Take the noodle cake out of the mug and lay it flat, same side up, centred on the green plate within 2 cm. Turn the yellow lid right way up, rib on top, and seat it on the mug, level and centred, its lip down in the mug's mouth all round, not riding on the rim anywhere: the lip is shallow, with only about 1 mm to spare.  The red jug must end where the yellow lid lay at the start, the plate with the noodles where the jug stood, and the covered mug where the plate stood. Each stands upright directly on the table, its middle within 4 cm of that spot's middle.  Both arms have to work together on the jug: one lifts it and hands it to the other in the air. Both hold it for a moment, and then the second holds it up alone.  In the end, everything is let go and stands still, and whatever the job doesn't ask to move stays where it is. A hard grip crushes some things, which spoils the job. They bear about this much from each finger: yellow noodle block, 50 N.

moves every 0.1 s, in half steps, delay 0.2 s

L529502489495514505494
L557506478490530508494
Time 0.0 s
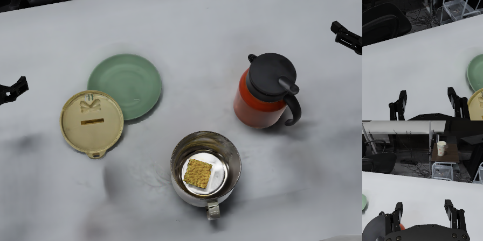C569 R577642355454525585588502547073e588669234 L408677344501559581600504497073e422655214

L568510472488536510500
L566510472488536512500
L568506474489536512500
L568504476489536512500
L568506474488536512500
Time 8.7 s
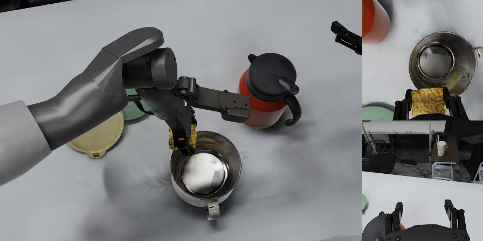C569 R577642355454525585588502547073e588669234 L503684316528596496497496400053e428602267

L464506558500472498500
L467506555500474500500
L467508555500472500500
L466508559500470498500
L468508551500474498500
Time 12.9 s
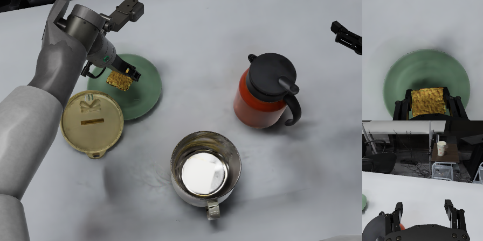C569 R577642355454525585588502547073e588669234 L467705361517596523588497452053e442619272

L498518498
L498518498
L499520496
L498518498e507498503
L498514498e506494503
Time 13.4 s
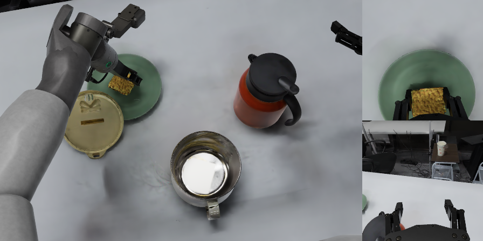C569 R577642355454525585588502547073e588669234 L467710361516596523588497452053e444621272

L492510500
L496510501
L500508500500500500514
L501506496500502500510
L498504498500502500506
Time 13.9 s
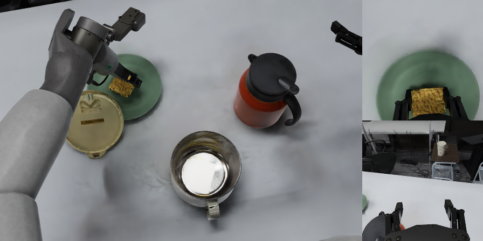C569 R577642355454525585588502547073e588669234 L467712361517596523588496452056e445621272

L498504498
L498504498
L500504498
hold
hold
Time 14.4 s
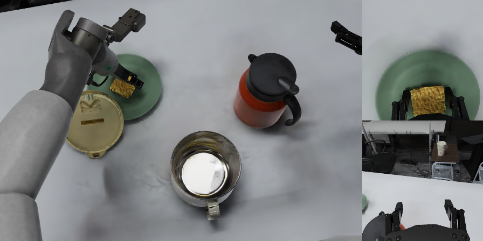C569 R577642355454525585588502547073e588669234 L466712361517596523587496451063e444620272

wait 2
L498454500
L498408500
L493406503508510500463
L487434495515518499463
L474468485518526499476
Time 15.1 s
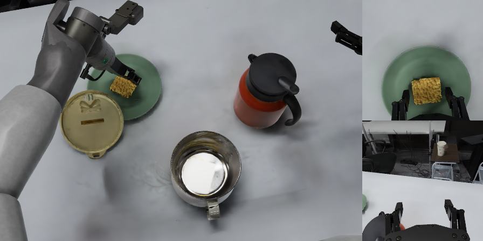C569 R577642355454525585588502547073e588669234 L466700360517596524586497449051e437616270

L469482482521532498494
L468492474521532498500
L468490476520530500500
L470492474520532500500
L470490478520532500500
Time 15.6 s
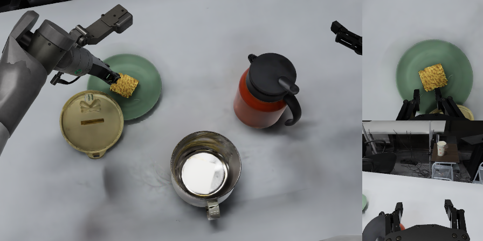C569 R577642355454525585588502547073e588669234 L458695356526590535569508428027e420612260

L468492476518530499500
L468490477521530498500
L466490475521532498500
L466494475520532500500
L468496476518530499500
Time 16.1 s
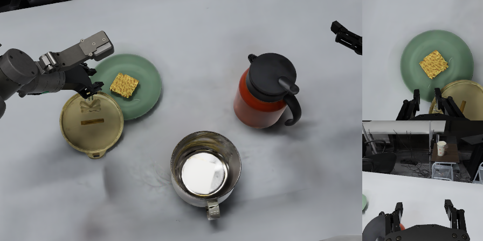C569 R577642355454525585588502547073e588669234 L451692351539581543545524414027e410610248

L468496474519530498500
L466496477518526499500
L467498481514520501500
L476498485513518498500
L485500491506510499500
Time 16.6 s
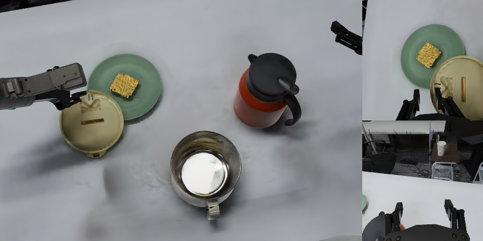C569 R577642355454525585588502547073e588669234 L444691345551573545522539411027e405610241

L487502491504508501500
L489496492506510499500
L483498491506510499500
L483500491508510502500
L485500493508510502500
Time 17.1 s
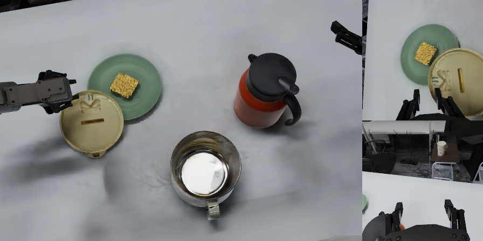C569 R577642355454525585588502547073e588669234 L441690343557570544513545412027e404610239

L489498496504508499500
L493500497
hold
hold
hold
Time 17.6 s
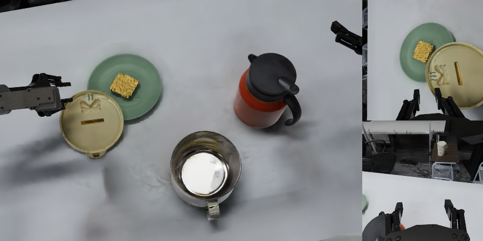C569 R577642355454525585588502547073e588669234 L439690342559569543508548413027e404611239

L521512508
L538524515
L542526514
L531522510
L519522510
L510522510
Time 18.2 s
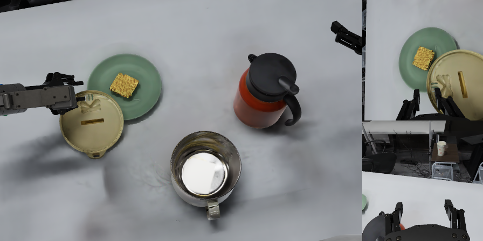C569 R577642355454525585588502547073e588669234 L446694345559568543508548413027e406613242

L505520507
L505516507
L505514507
L503510505
L499512504
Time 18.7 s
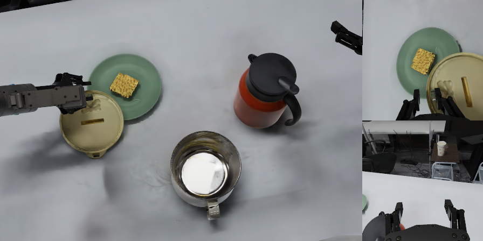C569 R577642355454525585588502547073e588669234 L448698347559568543508548413027e409615245

L499514506
L499512504
L500506502500502500473
L498502500500502500473
L498502500500500502486
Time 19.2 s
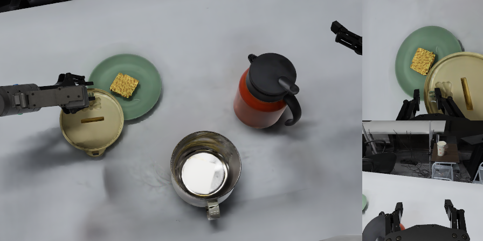C569 R577642355454525585588502547073e588669234 L449700348560568543507548413015e410617247

L498502500500500502494
L500502500500500500494
L498502498500500500494
L498502500
L500502500
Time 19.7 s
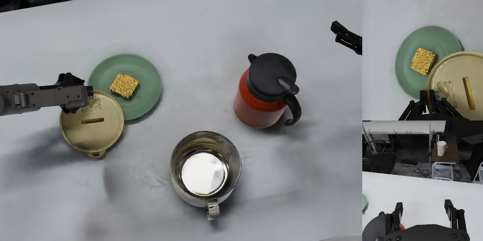C569 R577642355454525585588502547073e588669234 L449700348559568543507548413007e410616247

L500500500
hold
L500464500
L500426500
L503396507
L505394507
L505432507
L503470507
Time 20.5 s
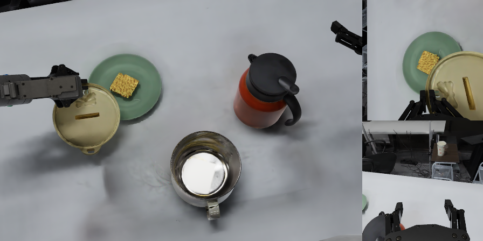C569 R577642355454525585588502547073e588669234 L448685347559569542507547412007e407611244

L504492501
L504492503
L504492503
L502492502
L502492502
L502496502
hold
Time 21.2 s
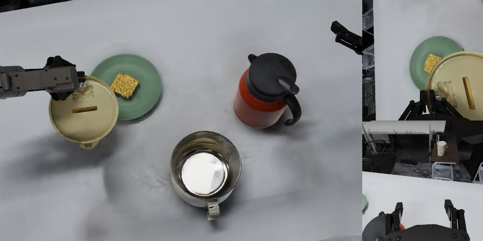C569 R577642355454525585588502547073e588669234 L448682348559569543507548413007e405609242

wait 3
L505496495490492490494
L508494489480484478494
L507496487478482475494
L505500487476482477494
L505498487476482477494
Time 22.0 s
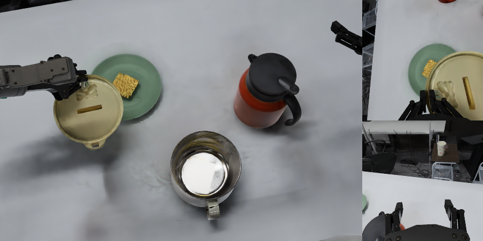C569 R577642355454525585588502547073e589669234 L450680346564565541521536409007e405609242

Re515498495 L506498489476480475494
Re518498493 L507500487476480475494
R500504500 L505500485476482475494
R472504488491498513460 L505498485476482477494
R443508479483496525460 L505500487478482477494
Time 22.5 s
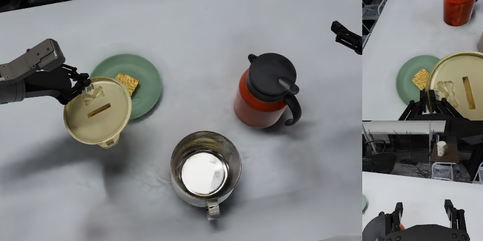C569 R577642355454525585588502547073e589669234 L453678343572557539542509410007e405611241

R452502483488498518472 L504500491487490485494
R454500483486498518491 L504502489485490485494
R441504478481498525500e475502493 L506496489479484480494
R454500485488498518500e487500491 L504502491486490487494
R455506481489496516500 L506502491487490485494
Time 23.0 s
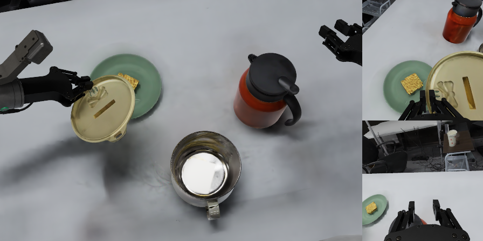C569 R564644350447528580584527546032e582669233 L454677341577550540553485417007e405613239

R441512477481496525500 L509498487480486478494
R452506483486498520500 L504502489484490487494
R454502483488498518500 L504500489486490487494
R441506477481496525500e564498465 L508496489482484478494e496518481
R455510481482496517500e585498472 L504502489485488485494e497516485
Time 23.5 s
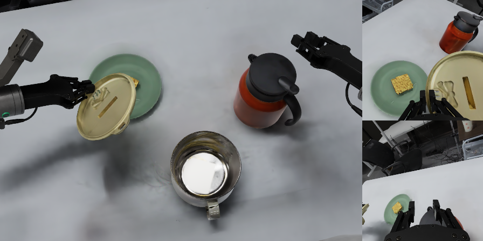C569 R552645345441526576577546544032e576669231 L456676339580544541558466425007e404615237

R446522473476496518500e566498474 L506502489485490485494
R429526466473494525500e520498471 L508496489479486480494
R448520474480494519500 L504502489485490485494
R454514477482496517500 L506502489487490485494
R442514475479498523500 L508498489481484480494
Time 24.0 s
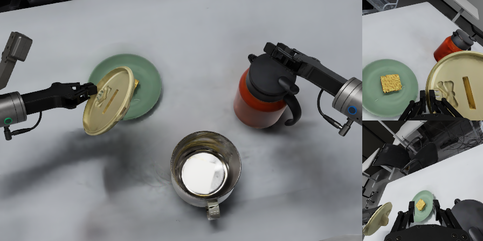C569 R539646340433525570565566538032e579669225 L457675337581538544558447439007e403617233

R453512479484496517500 L506502489484490487494
R453510479484496519500e481496480 L507502487485490485494
R442516475479496523500e470494474 L506498489481484480494
R453514479484496517500 L505504487484490487494
R453512479484498517500 L507500487485492485494
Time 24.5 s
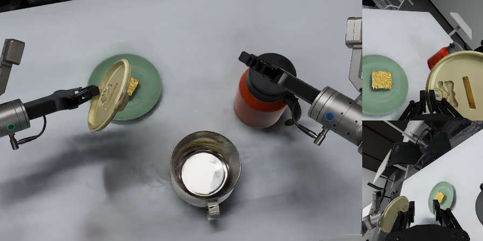C569 R525648335427522565550582528032e572668221 L459674335581531550555429456007e402618230

R442514475479498524500e514496472 L509496487482486478494
R454516477484496517500e527498479 L507502487486490487494
R454522475483494515500 L507504487484490487494
R441518470479494523500 L508496489480486478494
R454514477484496517500e523498486 L507502487485490485494
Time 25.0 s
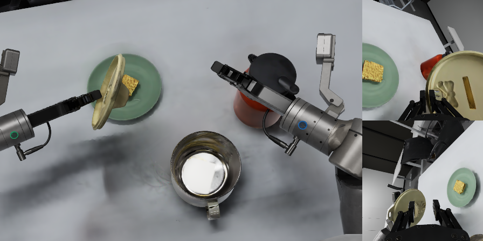C569 R514649331423516562534593518032e570667216 L460673333580526555547416471007e401619226

R452518476482496517500e523500486 L509502487484490487494
R439520470477494522500 L509498487479486480494
R452518474482494517500 L509502485487492485494
R457516478483496515500e520500492 L507504485488492488494e498510479
R454514477482496519500e528500493 L506498489485488485494
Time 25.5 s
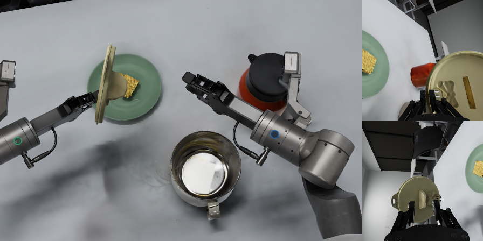C569 R501651326419510558515599505032e570666212 L462672331577522559535407489007e400619222

R450520472482494517500 L509500487485490485494
R471516480488496510500 L506502491491496492494
R477512483490496508500e534504504 L503502493493496495494
R476510485490498510500e545506511 L503500494491494492494
R475516483491496506500 L505502493491496492494
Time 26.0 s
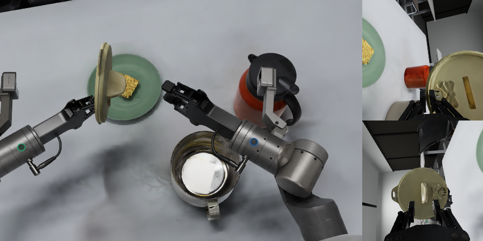C569 R492651323417504556501600495032e571666211 L463671329575520564525403501007e399620218

R479512484491496506500 L505502493493496493494
R484510489493496505500e534504513 L503502493495498495494e503512486
R486510489493496505500e547506519 L503502494496498497494e503514486
R484514487493496503500 L503502494497498495494
R484512487493498503500 L505502495495498495494
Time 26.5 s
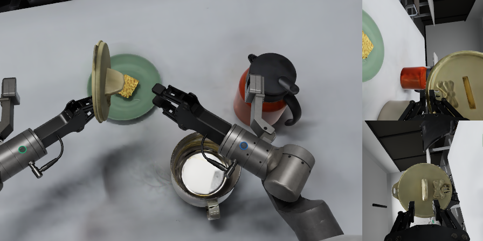C569 R488652321416501555495599490032e578667214 L463671329573519566519402507007e399621216

R486510489493498503500e535502517 L503502494494498497494
R490512490493496503500e550502526 L503500494
R494514489496496499500 L501502496
R498512491 Le501508494
R499510494
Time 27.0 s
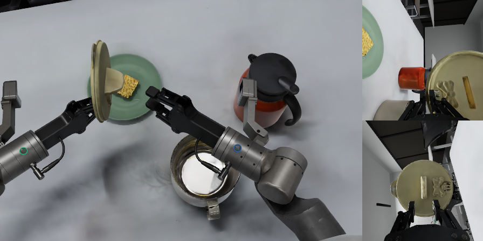C569 R485652320416500555492599488032e584668217 L464671328573519566517402509007e399621215

R499510494 L503504496
R499510494 L502502498
R499508496
R498504498
R500502498
